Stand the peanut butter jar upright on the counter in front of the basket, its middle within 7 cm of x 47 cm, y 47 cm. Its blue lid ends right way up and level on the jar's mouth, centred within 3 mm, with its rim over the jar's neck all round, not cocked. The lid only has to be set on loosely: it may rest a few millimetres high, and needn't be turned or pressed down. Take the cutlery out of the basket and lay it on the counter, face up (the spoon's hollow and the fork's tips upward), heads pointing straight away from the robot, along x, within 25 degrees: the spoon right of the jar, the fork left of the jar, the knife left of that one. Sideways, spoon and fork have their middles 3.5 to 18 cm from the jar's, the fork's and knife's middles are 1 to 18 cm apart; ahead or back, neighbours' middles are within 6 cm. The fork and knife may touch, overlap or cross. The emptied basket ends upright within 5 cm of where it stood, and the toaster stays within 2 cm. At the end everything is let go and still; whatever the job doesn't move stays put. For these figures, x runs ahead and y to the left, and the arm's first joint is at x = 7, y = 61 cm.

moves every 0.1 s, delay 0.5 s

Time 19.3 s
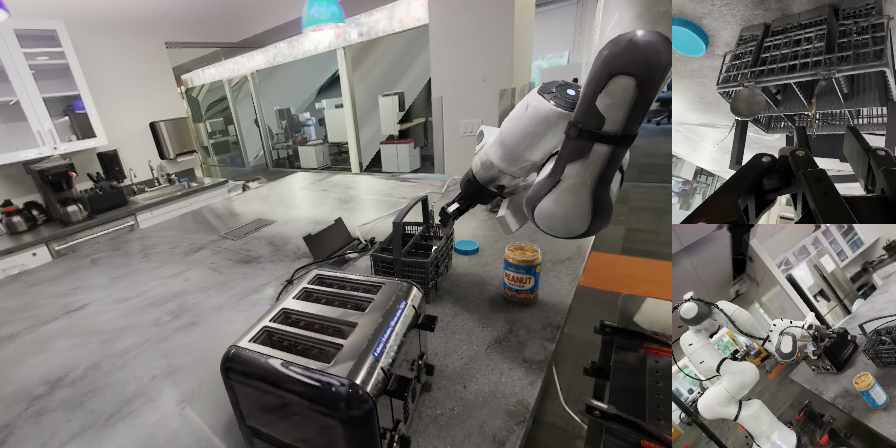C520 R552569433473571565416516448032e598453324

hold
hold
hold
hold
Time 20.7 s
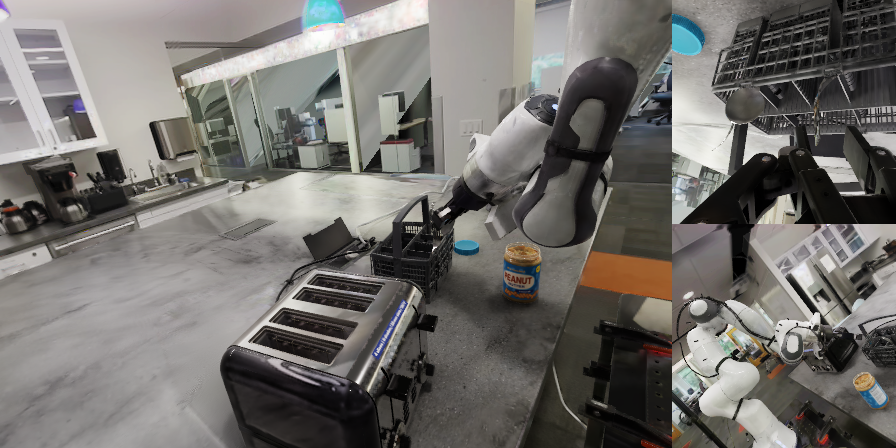C520 R550574439474570566415515450032e591457330

R493496503
R493496503
R494495503
R495496503501499500468
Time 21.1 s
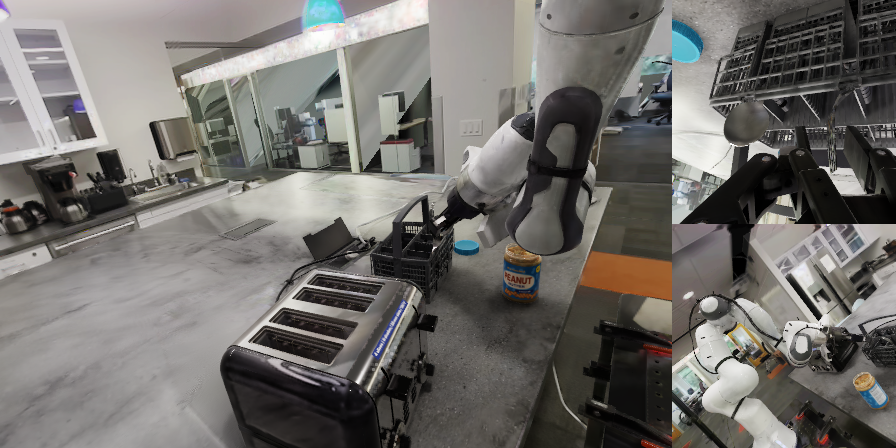C520 R549580444475571566414516451032e584461336

R498497503500500500468
R499498502500500500472
R501499501500501500481
R501500501500501499491
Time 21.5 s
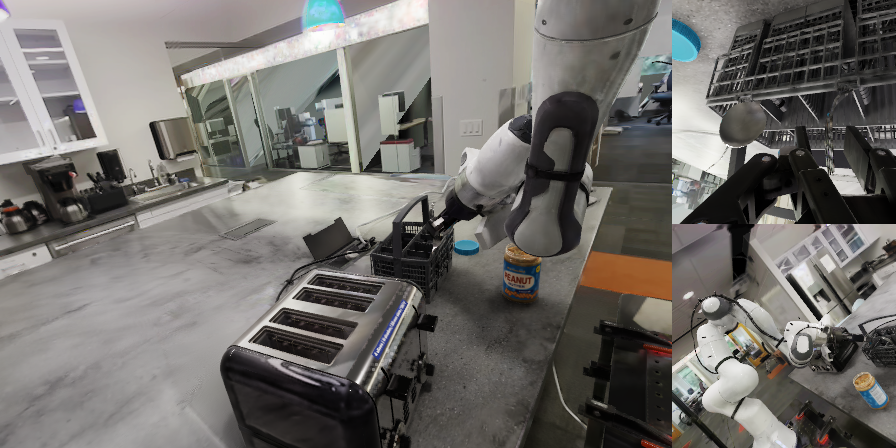C520 R548580444474570566415516450032e583462336

hold
R501488501
R501476502
R501459503
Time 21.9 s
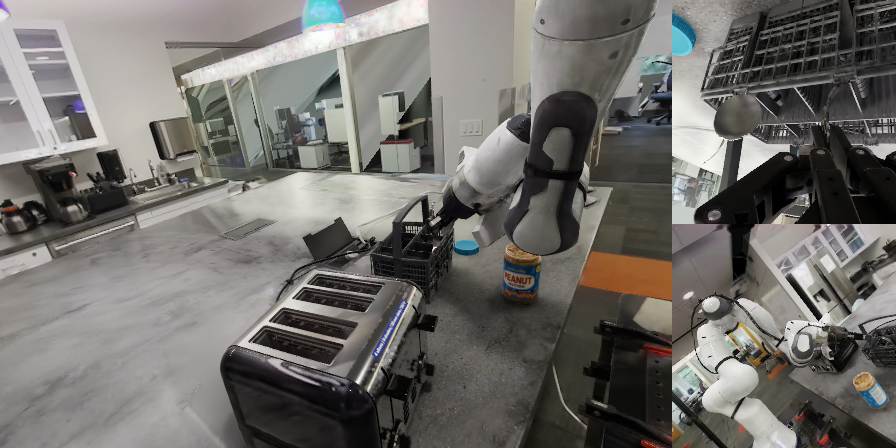C520 R547579445473570566415515449006e583462336

R502448501
R503442498496498500498
R504445494494498501498
R505451492493498500498
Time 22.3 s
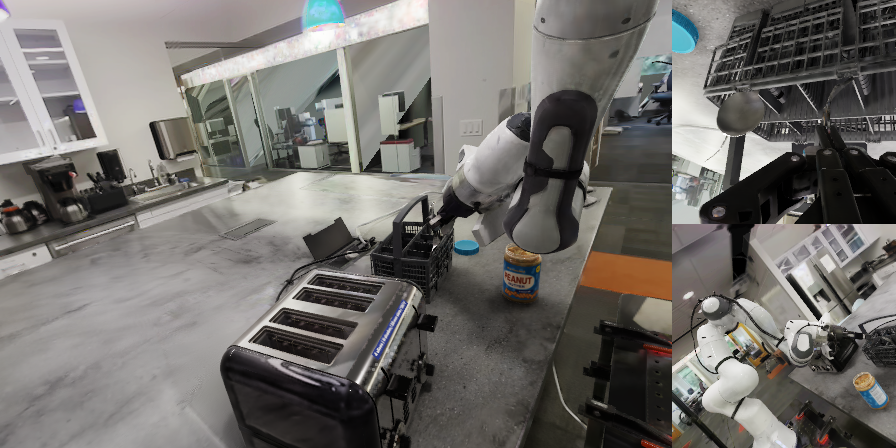C520 R547577446474569567415516450003e584461335

R506457492492498500498
R504479491492498499498
R503500490492498498498
R502517490493498497498
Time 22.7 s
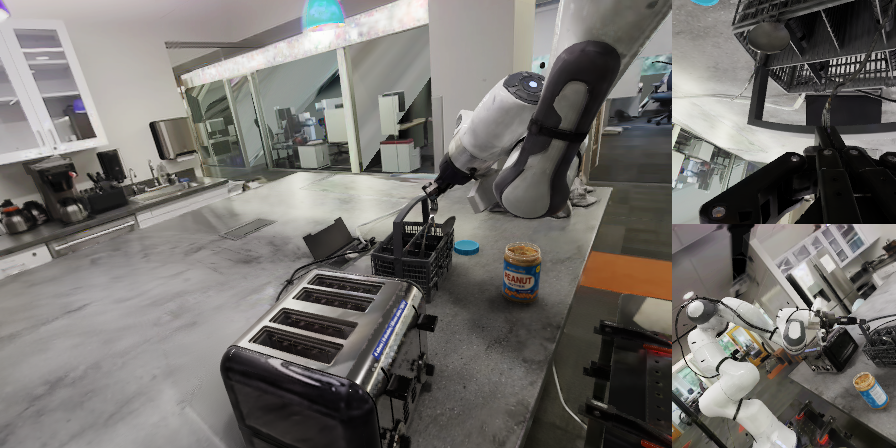C520 R547558450475565572414519453003e594455327

R503524491493498496498
R504524492494498496498
R504524493494498497498
R503520493495498497498
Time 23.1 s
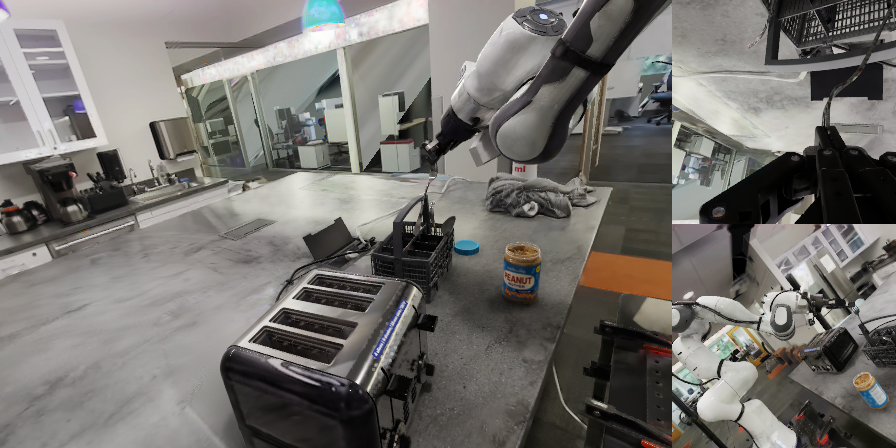C520 R548538451473565571413516453003e609449320

R502515495497498498498
R501508497
R501503498
hold
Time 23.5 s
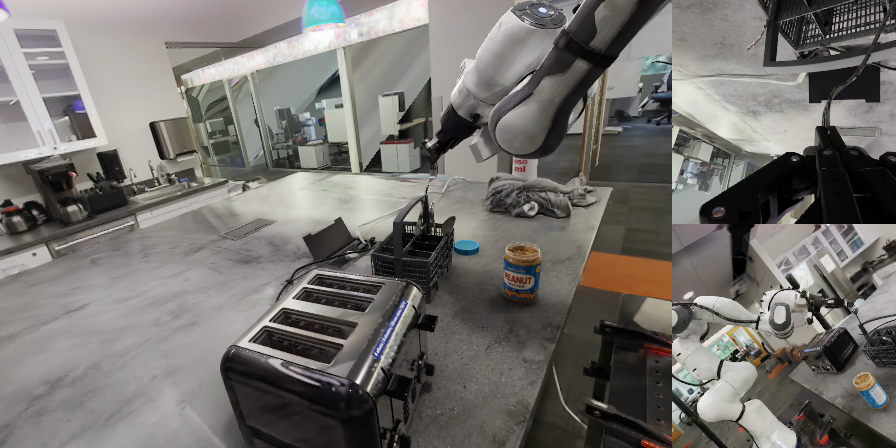C520 R548539450474567570414516452003e611449320

R500498499
R500498500
R501497500
R501497501
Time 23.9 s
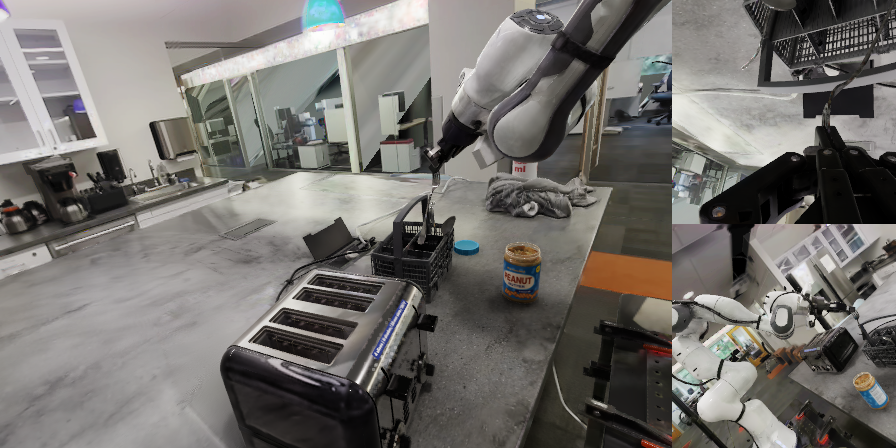C520 R549544449474570566415515450003e612448322

R502497501
R502497501
R502498501
R502499500
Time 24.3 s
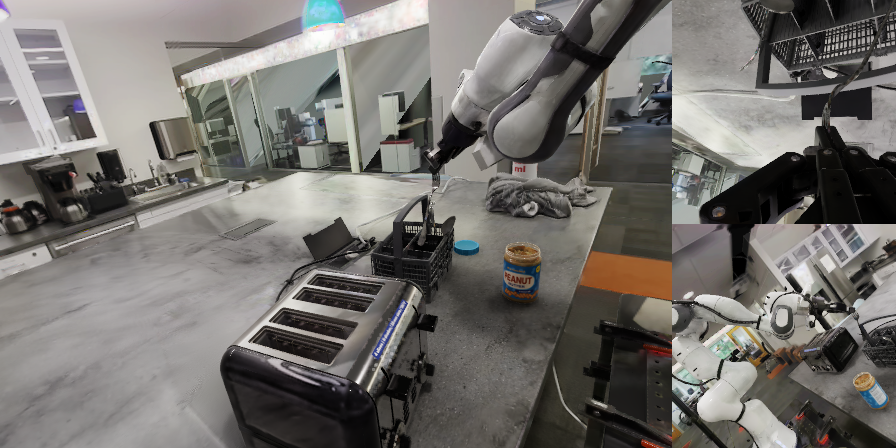C520 R549544448474570566415515450003e612448322

R501499500
hold
hold
hold
hold
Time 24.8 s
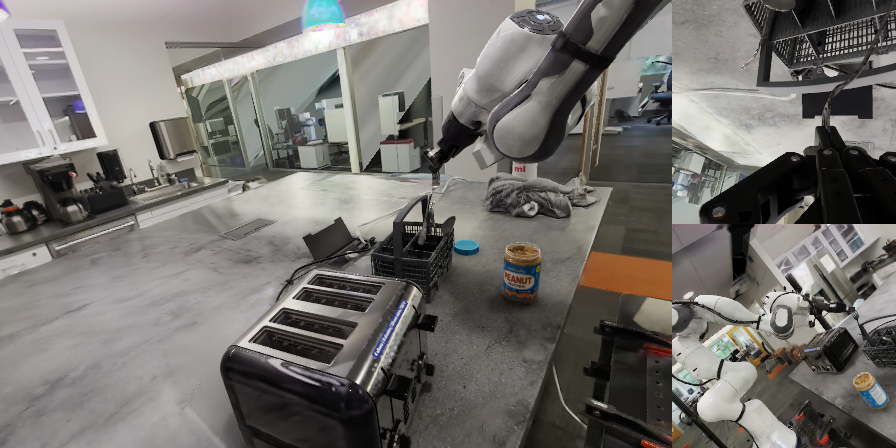C520 R549544448474570567415516450003e612448322

R500501495493495500498
R500502489486491499498
R499506484479486498498e559488528
R497514480474482497498e559490534
R495521478471478496498e549493537
R493524477470476496498e536496537
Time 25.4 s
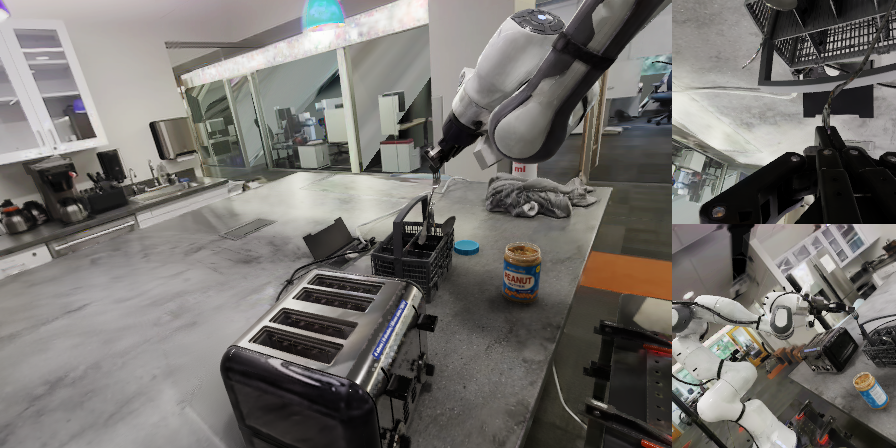C520 R549543448474570567415516450003e613448321

R492526479471474497498
R493525483473475498498
R495526487476476498498
R498527489478477499498
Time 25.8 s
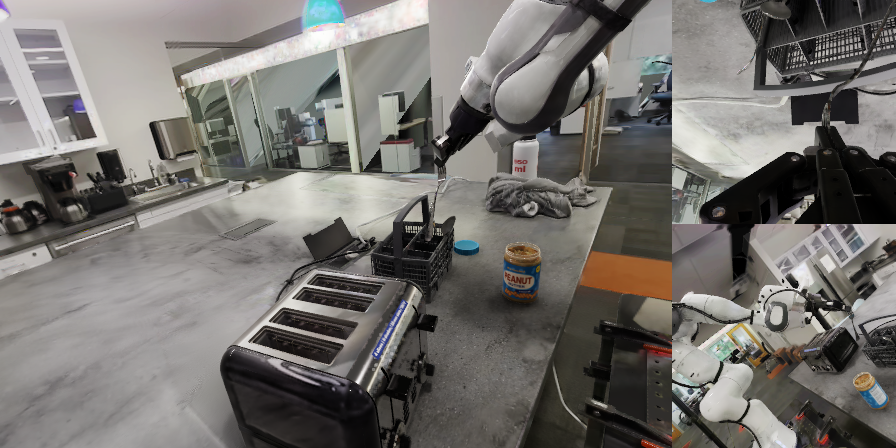C520 R552541445470576557418510443003e625446323

R500531491479477499498
R502534493479477500498
R504538495480476501498
R506540497480476501498
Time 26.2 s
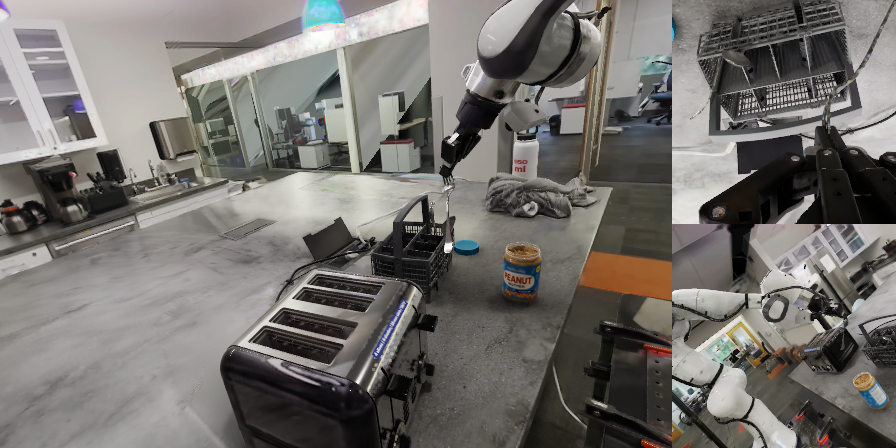C520 R552546438462589526433493427003e634445330

R509545499481476502498
R511548500481476503498
R514551502482476503498
R516553504482477504498
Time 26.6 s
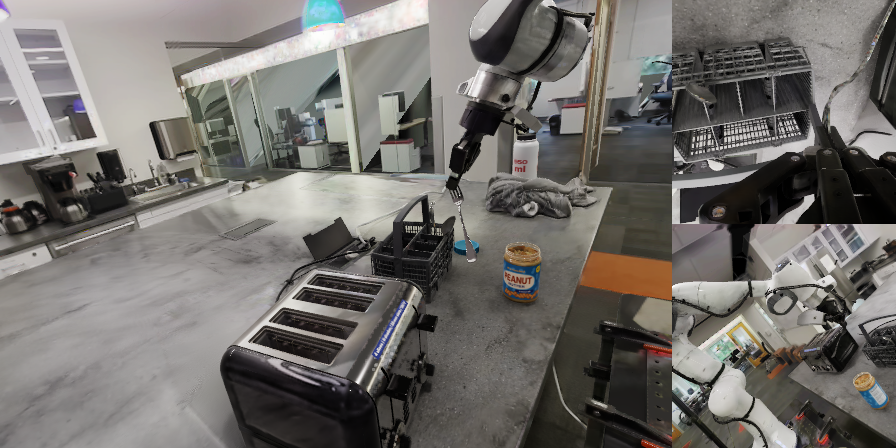C520 R554553433458591500449476417003e632445338

R512543506486482503498
R513543506486483503498
R514544504486481504498
R513536503488484503498
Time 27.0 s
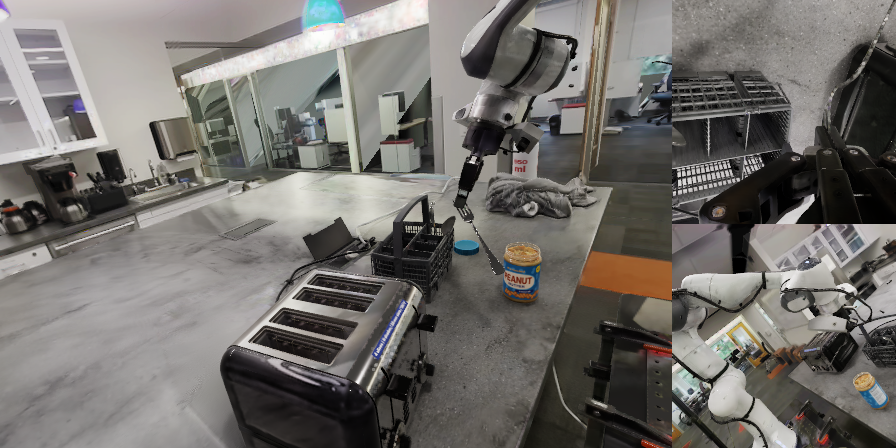C520 R558563430458587475469460414003e626447350

R516541503487483503498
R518544502485481503498
R516538502487484502498
R517544504487484502498
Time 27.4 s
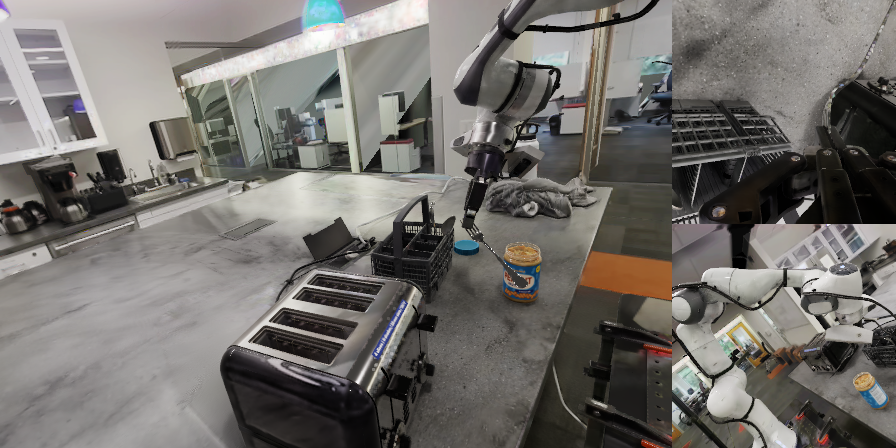C520 R562575430461581456487448416003e618453364

R518548503487483501498
R519546502488483501498
R515546504491487500498
R512542506493490499498
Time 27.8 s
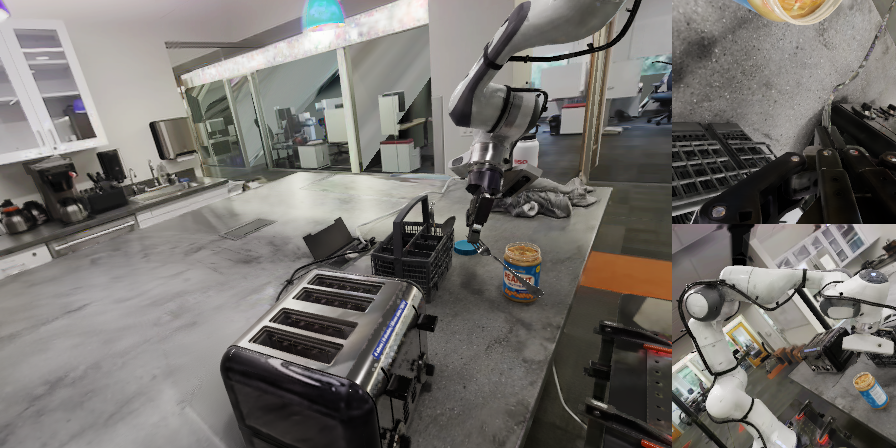C520 R565585429464574443501439420003e613461376

R510535505494492498498
R509529504495494498498
R510524503496494498498
R510518501496495498498
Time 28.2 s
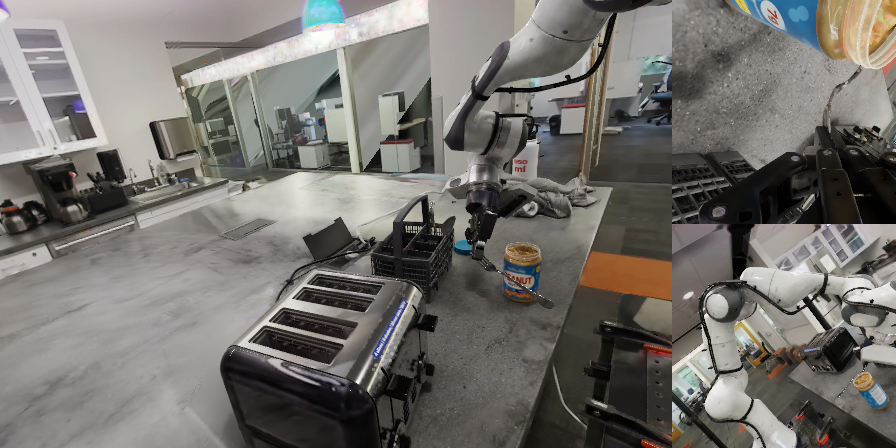C520 R567596430469567433513433427003e610471387

R511516500496495498498
R511516500496495498498
R511517499496496498498
R511518499496496498498
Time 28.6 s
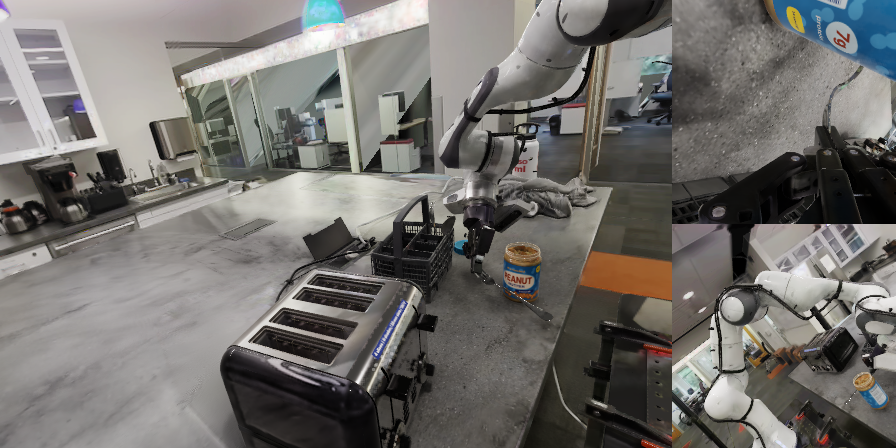C520 R567605432471566430516431429003e607479393

R511518499497496498498
R510516499497496498498
R510513498497496498498
R510511498497496498498
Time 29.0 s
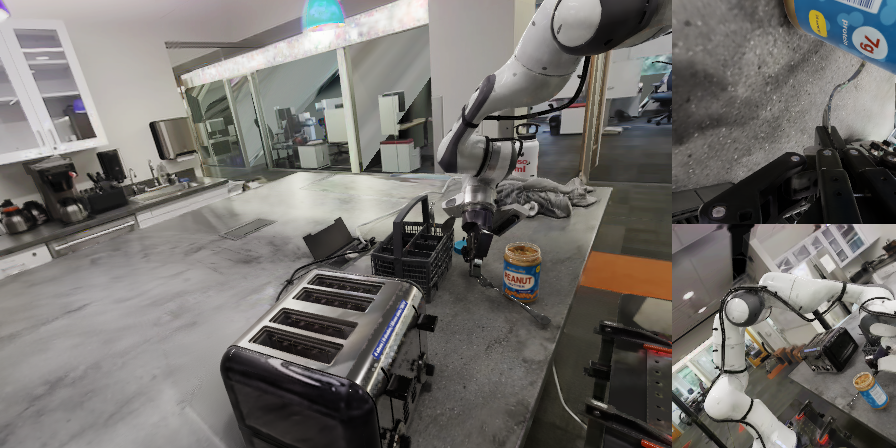C520 R567607433471565430516431429003e607482395

R510510498497496498498
R511510498497496498498
R511510497497496498498
R509509497497496498498
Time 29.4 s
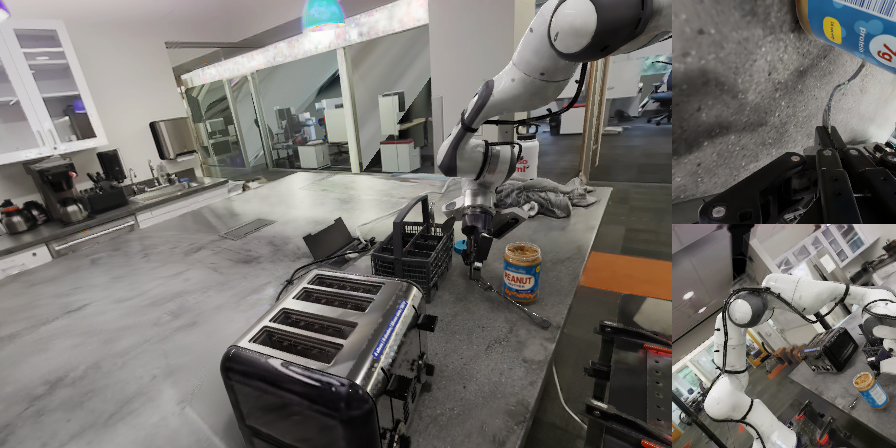C520 R567610433472565429516431430003e607483396

R506506498498497499498
R503503499
hold
hold
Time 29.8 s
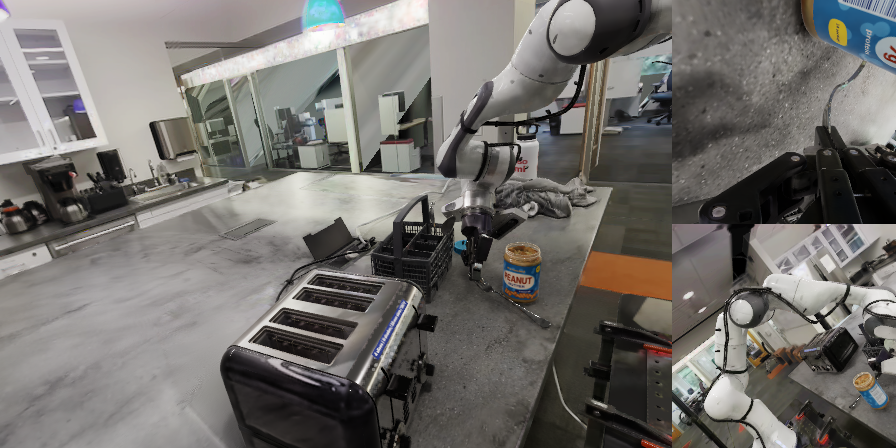C520 R567610433473565429517431430003e606484396

hold
hold
hold
R500500500500500500521
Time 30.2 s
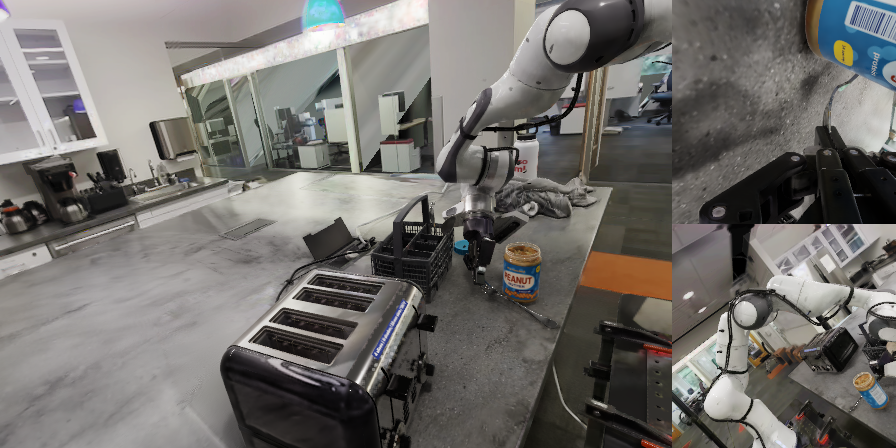C520 R569612432475563427518428432003e606487398

R500500500500500500521
R500500500500501500518
R500500500500501500509
hold
hold
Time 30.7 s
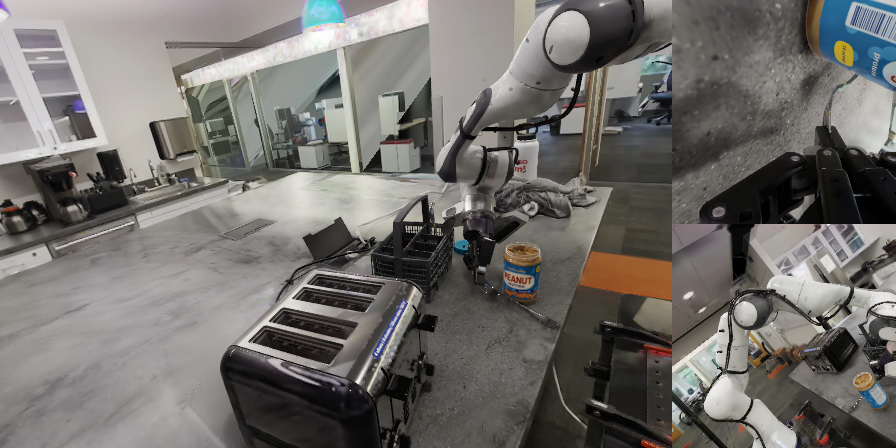C520 R569612432476563427518429432004e606487398

hold
hold
hold
hold
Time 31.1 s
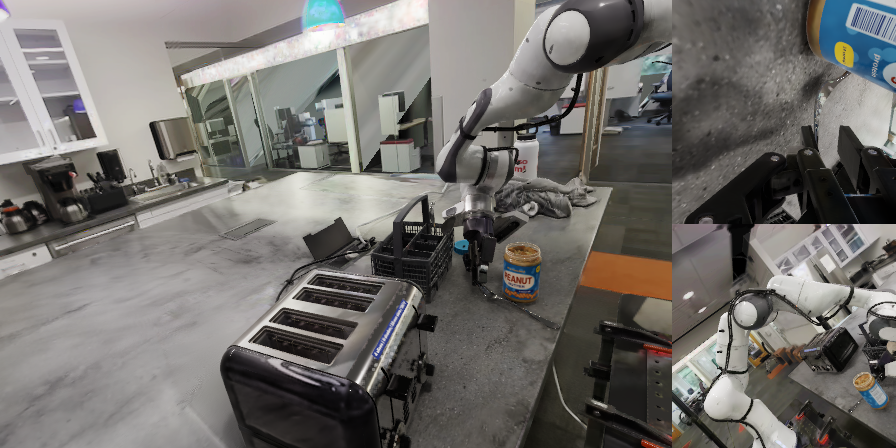C520 R569612432476563427518429432024e606487398

hold
R499499500500501500515
R499499500500501500515
R499499500500501500521
R499499500500501500511
R501495505500501500509
R503491509
R506483515
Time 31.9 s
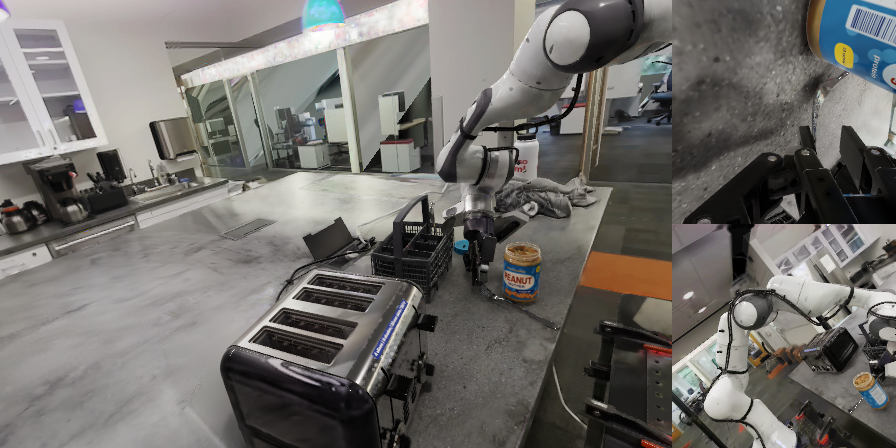C520 R570612433476563427518429432031e606487398

R508475520
R512455521501505500500
R515438521502510500500
R514432526504516501500
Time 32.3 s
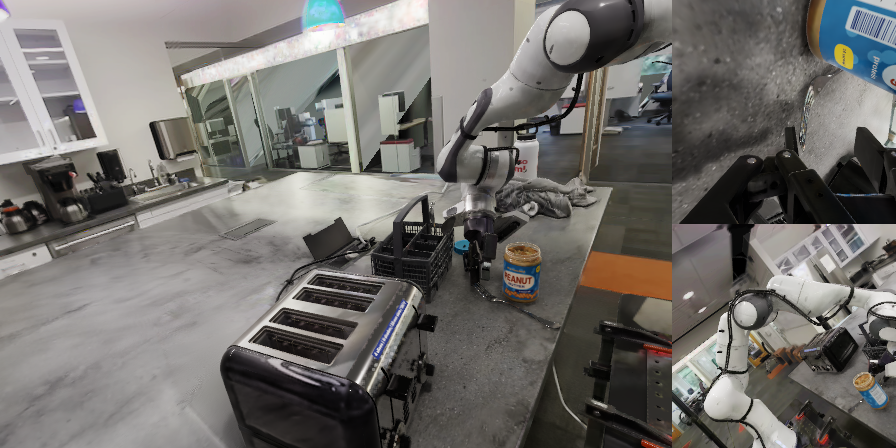C520 R570612433475563427518429432047e607487398

R510431529505521502500
R506441530505525503495
R502452531505526503495
R499464533506526503493
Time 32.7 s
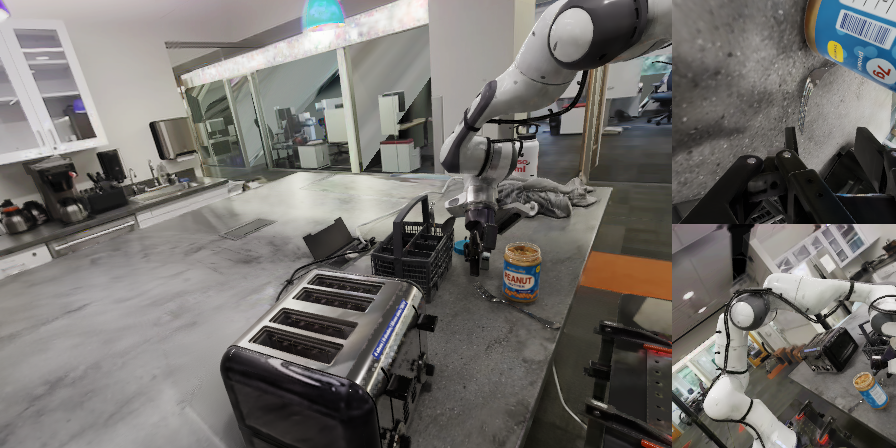C520 R572607439472565429517430430047e609485398

R497471534506526502500
R496476530505527502500
R495478527505527502500
R495481521504527501500
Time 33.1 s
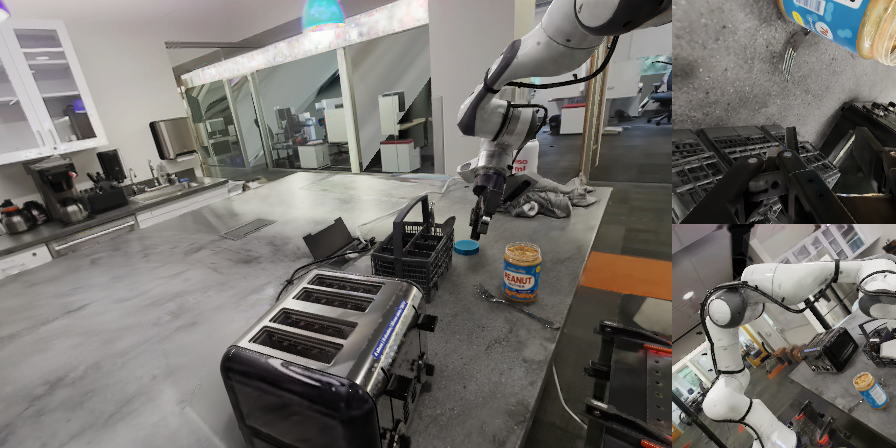C520 R575588451457568440504435424044e616475393

R495482517503527501500
R495484513503528501495
R494486511503528501495
R493488507502528500500
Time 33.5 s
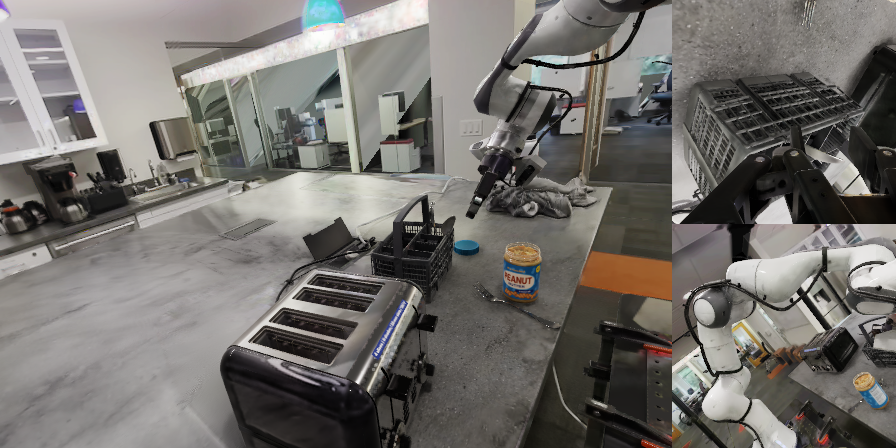C520 R574579463441569459485441421039e620469388

R491489505502527500500
R491489503501527500500
R491490502501527501500
R492491501501527501500
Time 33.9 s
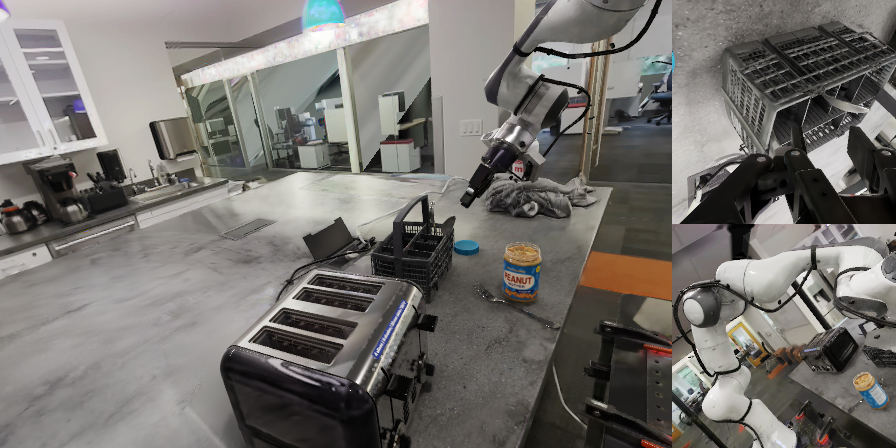C520 R573575471431569480465444425036e622464383

R493492500501527501500
R493492499501527500500
R493493499501527500500
R492493498501527501495
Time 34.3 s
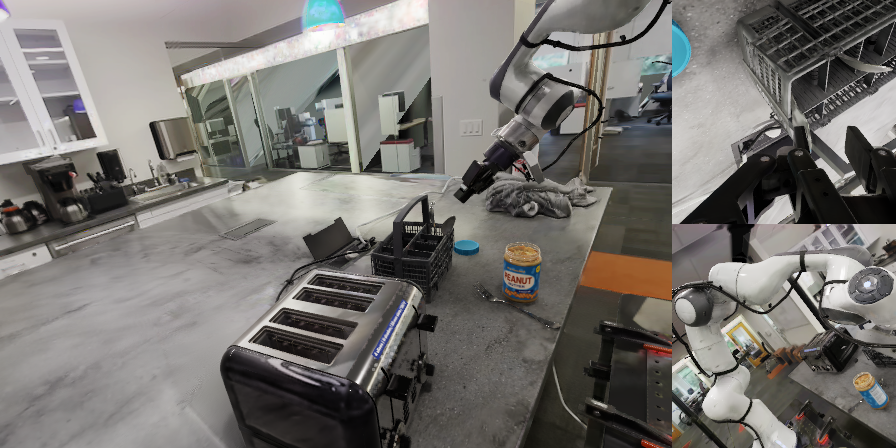C520 R571573476427569503446445436034e622459377

R492493498501526501495
R493494498501525501500
R494495499502525500500
R494496500502525500500
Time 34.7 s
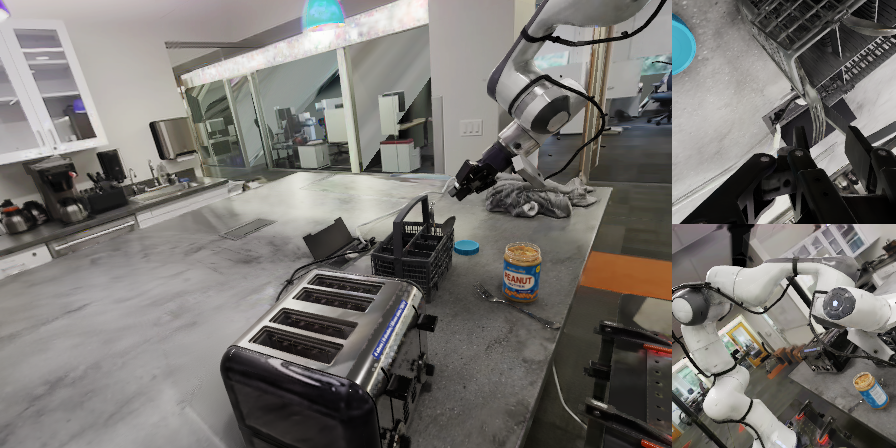C520 R569572479431568525431446453034e621456371

R493496501502524499500
R494495502502516499500
R495494505502508498500
R497495507502503498500
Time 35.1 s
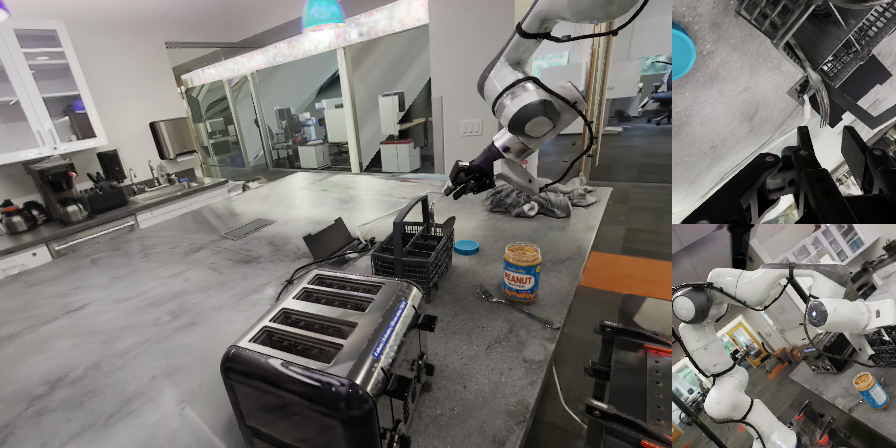C520 R567571481440566544421444475029e618454367

R499496508502501498500
R498497507502500498500
R498498506502499498500
R498499505
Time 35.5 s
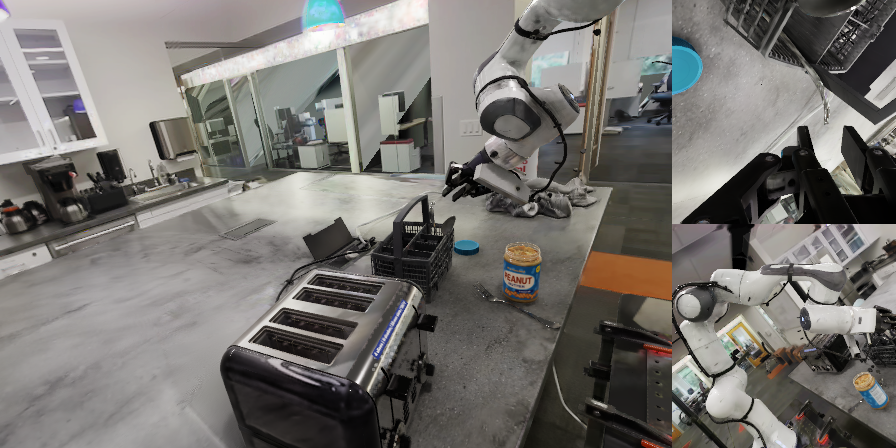C520 R566571479451566557418444494029e616454366

R498500504
R499502503
R499502502
hold
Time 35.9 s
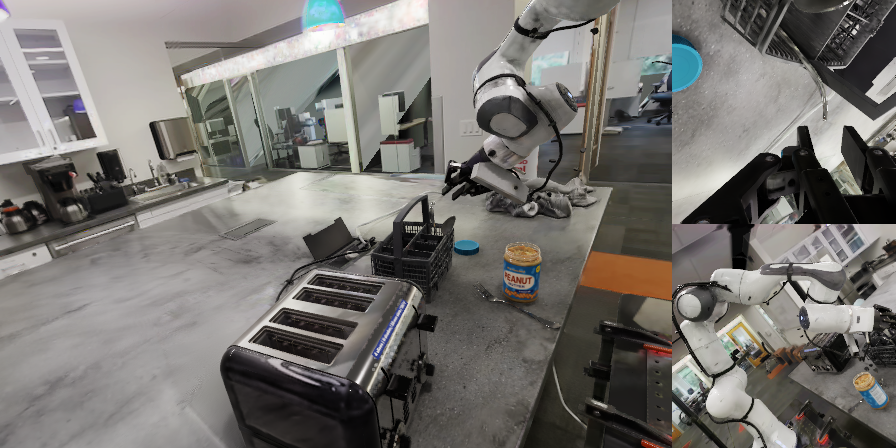C520 R566570480452566558417444495029e615454366

hold
hold
hold
hold
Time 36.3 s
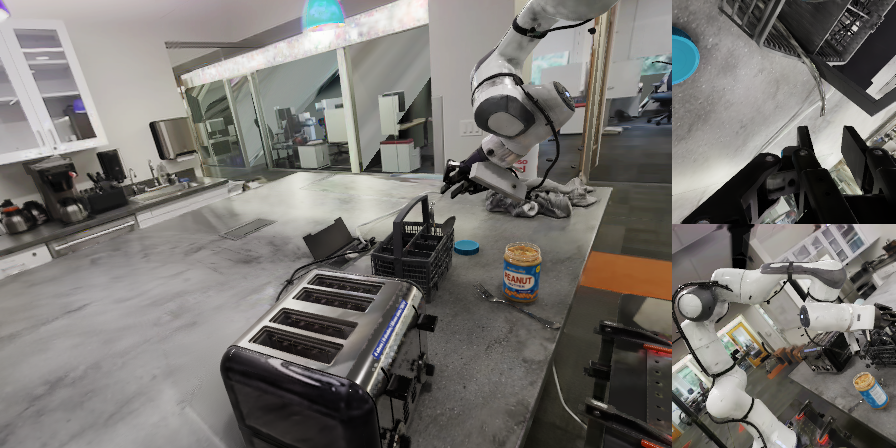C520 R565570481452566559417445494029e615455366

R497502505500501500500
R493505511500502500500
R491509517
R490514521
R490517521
R490518520
R490517517
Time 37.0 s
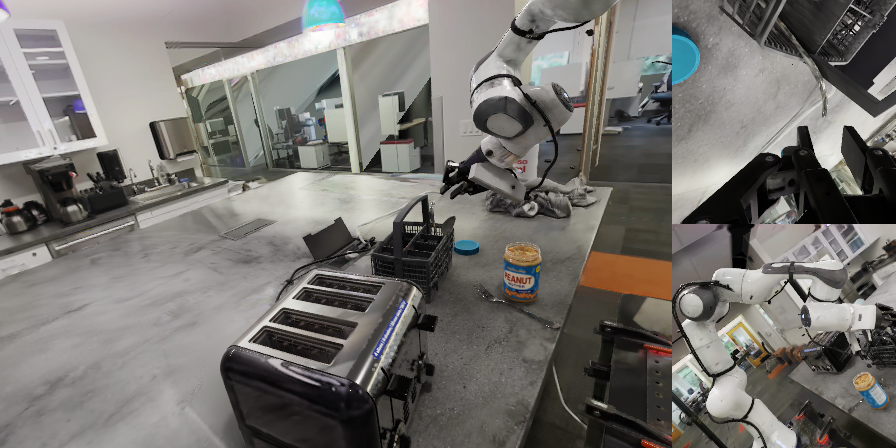C520 R565570482453566559417445494029e614455367

R490515514
R493510510
R494508506
R495506504
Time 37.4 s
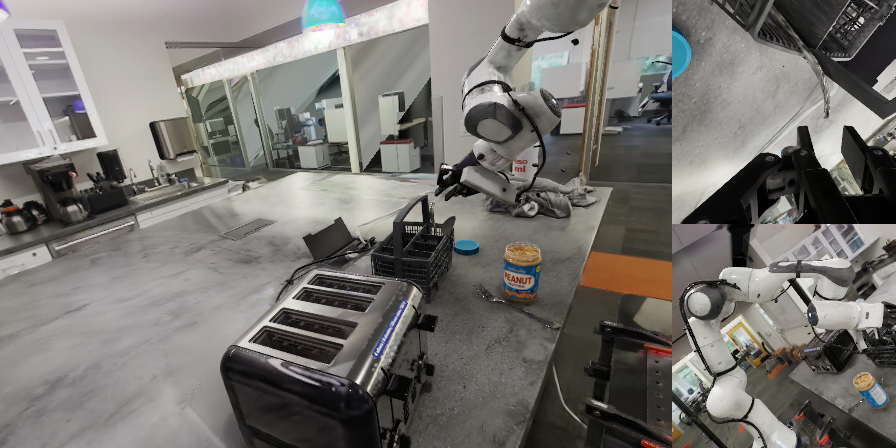C520 R562573486453566559416445495029e611458371

R495504501501500501494
R495503499501500501494
R495502497501500501490
R494501497500500501495
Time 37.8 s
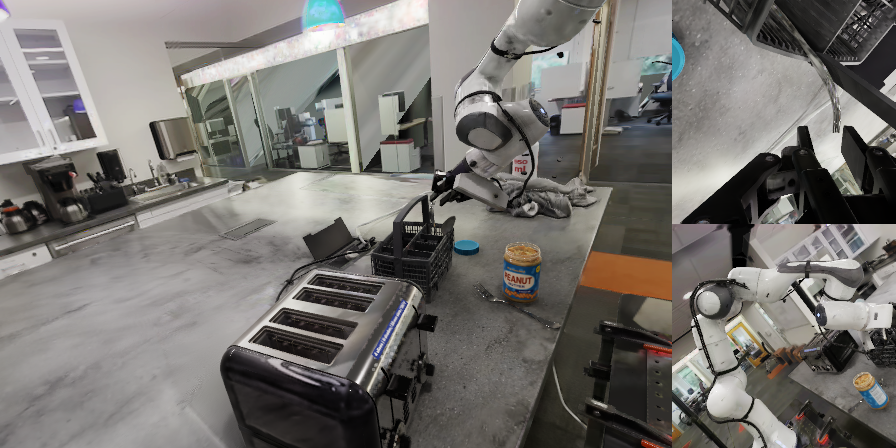C520 R560577490454566559416446495029e608462375

R494499498500500501491
R495499498
R497499499500500501483
R499499500500500500488
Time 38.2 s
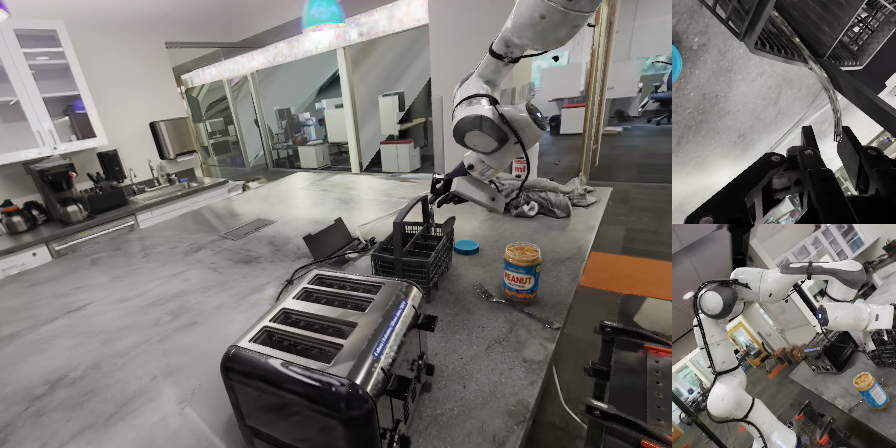C520 R558579490454566560416446495022e607463375

R500499501500500500489
hold
hold
hold
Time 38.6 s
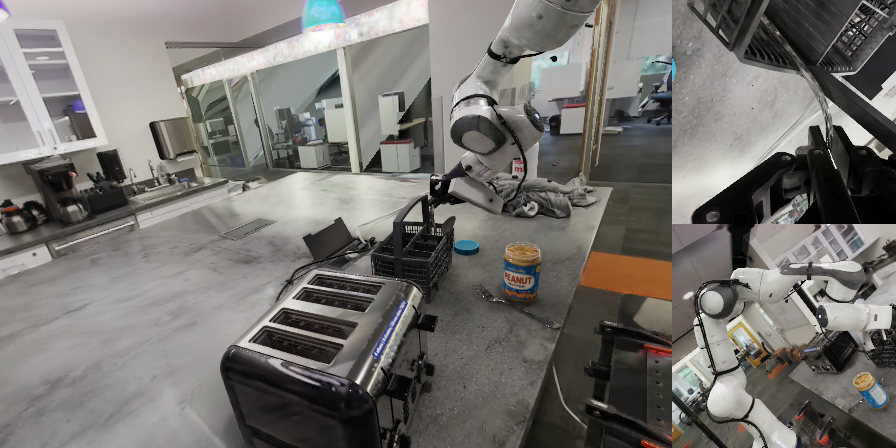C520 R557579489454566559416445495012e607463375

hold
hold
R504494498499500504498
R506487496498500507498
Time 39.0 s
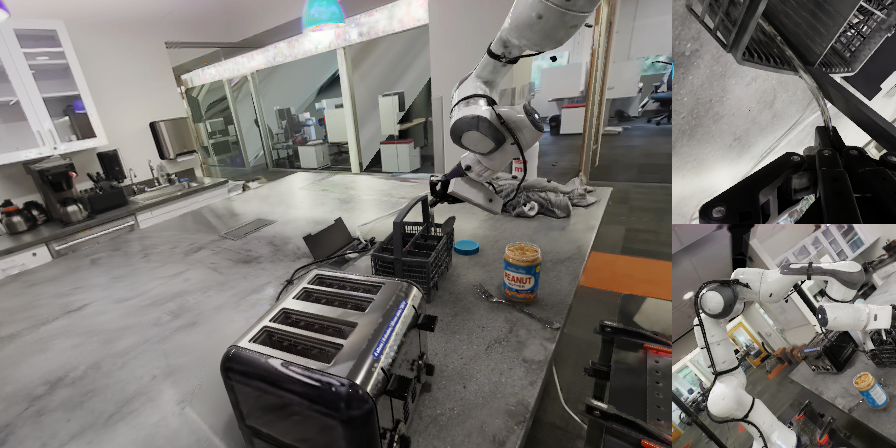C520 R556578489454566559416445495002e607463375

R509477497498500510498
R510466497498499512498
R510457496499499513498
R509451494499499513498
R506444493499498511498
R503439492498498510498
R500434490498498508498
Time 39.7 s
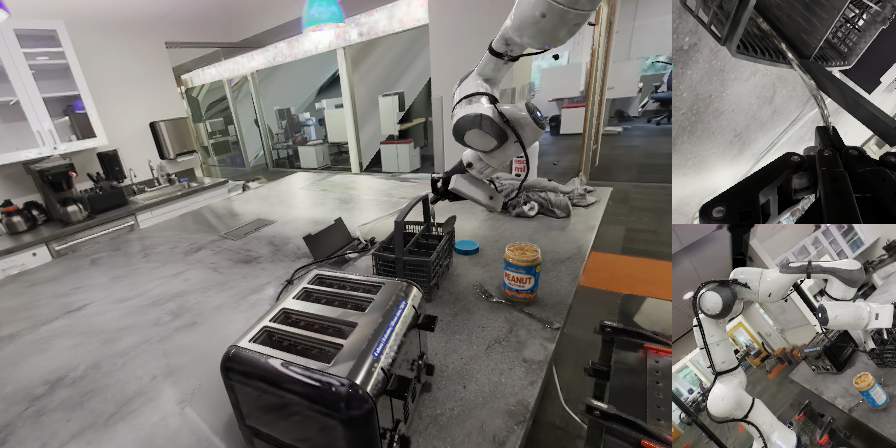C520 R558576491452565560418443496002e608462375

R498433488498498507498
R498433485497498505498
R500435483497498504498
R501456482497499503498
